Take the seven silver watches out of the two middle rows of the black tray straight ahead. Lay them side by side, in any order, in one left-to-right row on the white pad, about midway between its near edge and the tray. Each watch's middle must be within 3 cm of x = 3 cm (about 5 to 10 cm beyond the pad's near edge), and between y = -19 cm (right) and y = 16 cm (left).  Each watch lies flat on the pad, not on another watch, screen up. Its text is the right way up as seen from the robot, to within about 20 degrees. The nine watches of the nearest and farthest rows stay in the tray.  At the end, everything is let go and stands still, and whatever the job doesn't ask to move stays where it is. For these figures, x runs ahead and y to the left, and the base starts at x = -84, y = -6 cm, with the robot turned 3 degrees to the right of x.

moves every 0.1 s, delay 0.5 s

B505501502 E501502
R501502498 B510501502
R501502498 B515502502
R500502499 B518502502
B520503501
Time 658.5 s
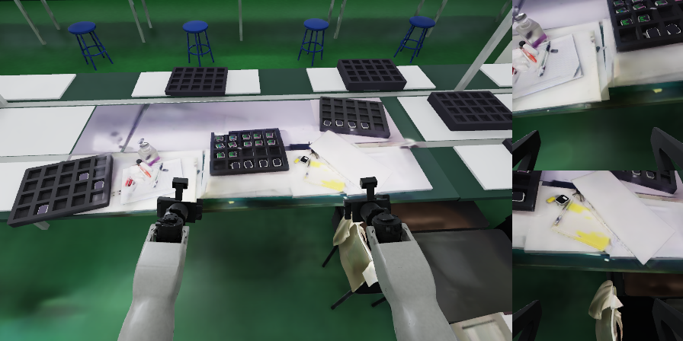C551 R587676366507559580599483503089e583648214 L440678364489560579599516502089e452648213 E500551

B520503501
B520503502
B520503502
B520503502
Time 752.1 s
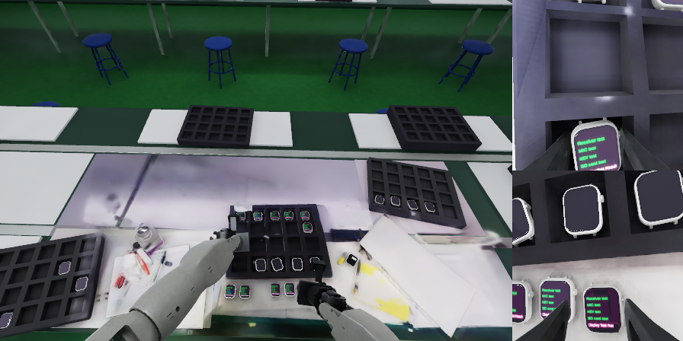C552 R544733305484588545597522493034e606643197 L487738346516592534598482502038e433641240 E500551

R507485530 L501480501
R508487541500500499500 L499477501
R508489544499500499500 L499476500
R508493543 L504483489
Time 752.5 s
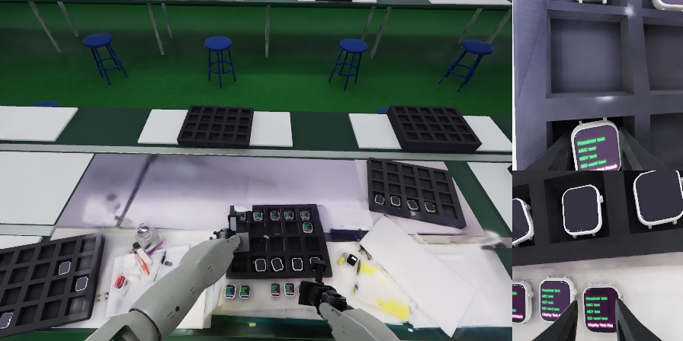C552 R544732305483588545597522493030e606643198 L486737346516593535598483501038e432641240 E500551

R506495541499500499500 L509489478
R506497540 L514494470e489500482
R506497541499500499500 L516499464499501499490e490501480
R506496541499500499500 L515499465
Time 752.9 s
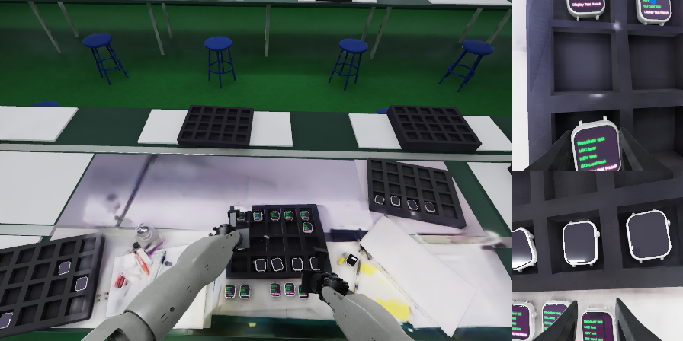C552 R547728317485589543598520493030e606643205 L487729347516592535598483501038e430640238 E500551

R506496541498501500500 L514498466501501500490
R502495528 L510500476
R502496528500500500500e500494528 L511500475
R504498530499499499500e501492533 L512500470500501500490
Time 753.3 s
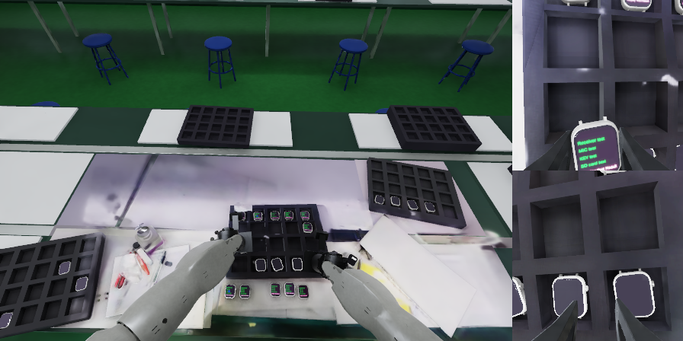C552 R551728331487590541598517493030e603644217 L492726337517593534598482501038e427641232 E500551

R507499536 L516498466
R509493533 L512500475
R506495532500501499500 L511507474
R505502528 L511507476500501500490
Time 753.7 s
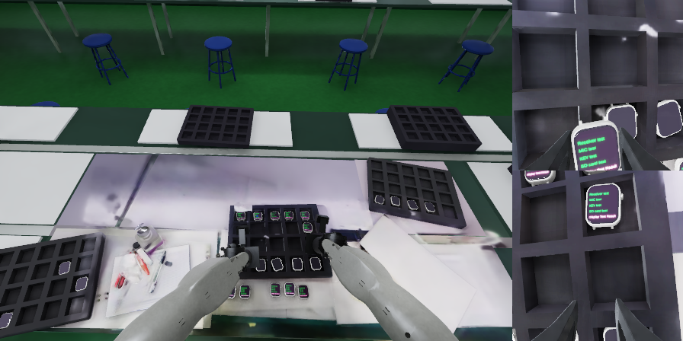C552 R553727343488591539598517492030e601643229 L496726326517593534598482500038e425642224 E500551

R501506525e494490531 L511507477
R500501523499499500500e497490528 L511505481e509504483
R502497521 L508504486e510504484
R505499517 L508507488
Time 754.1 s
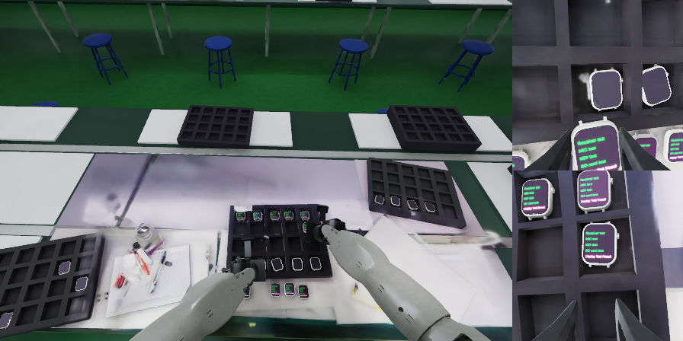C552 R556727355489592538598515491030e600641239 L501726316518592534598481499038e425643218 E500551

R502503512 L508509491
R501505507 L506508496
R497506505 L502507499
R496504506 L502506499
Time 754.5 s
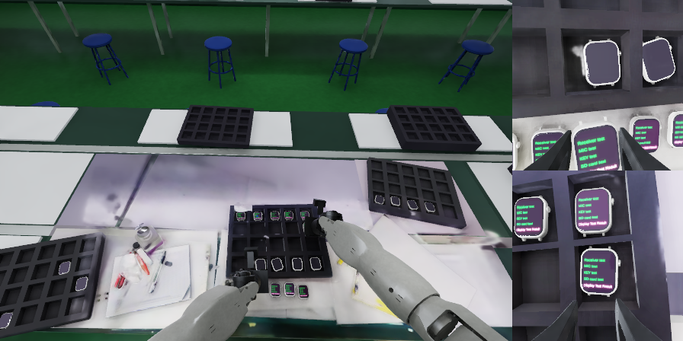C552 R556729362488593536599515492030e597639248 L502729309516592535599483498038e426643213 E500551

R498504506e499494511 L503505499
R499501509e500494512 L505505498
R500498509 L505503499e508502496
R502497506 L504501500e507502496
